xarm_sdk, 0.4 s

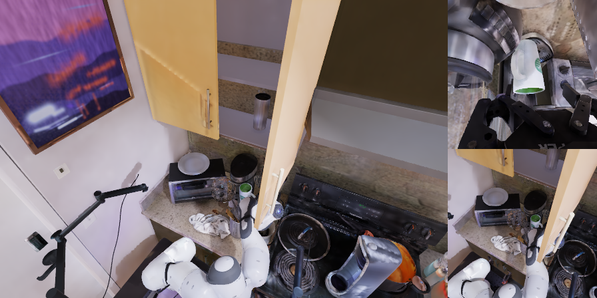R 585 -153 187, 52 56 -65, -73 69 1, 83. Camera -270 -412 1354, 67 36 -66, 47 -88 0
arm.set_servo_cartesian([584.6, -152.9, 187.1, 178.8, 49.4, -134.3])
arm.set_gripper_position(850)

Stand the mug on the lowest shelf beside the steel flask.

arm.set_servo_cartesian([600.7, -154.9, 174.0, 179.9, 49.9, -134.0])
